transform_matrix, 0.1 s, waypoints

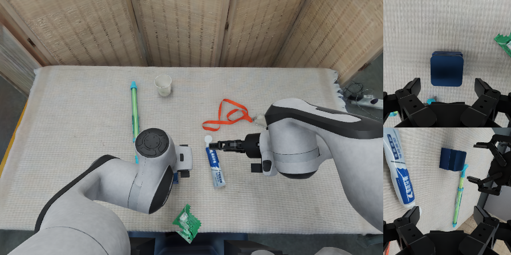R 383 -91 154, 13 79 -60, -19 61 77, 85. L 311 86 99, 3 3 -100, -100 -8 -3, 85. Camera 154 -5 846, 40 1 -92, 2 -100 0
right matrix: -0.972 -0.192 0.133 0.383 -0.012 0.612 0.791 -0.091 -0.233 0.768 -0.597 0.154; gripper: 0.085
left matrix: 0.083 -0.996 0.029 0.311 -0.996 -0.083 0.026 0.086 -0.023 -0.031 -0.999 0.099; gripper: 0.085

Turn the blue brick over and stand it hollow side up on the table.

right matrix: -0.974 -0.186 0.127 0.384 -0.017 0.623 0.782 -0.093 -0.225 0.760 -0.610 0.154
left matrix: 0.080 -0.997 0.005 0.314 -0.996 -0.080 -0.033 0.082 0.033 -0.002 -0.999 0.069
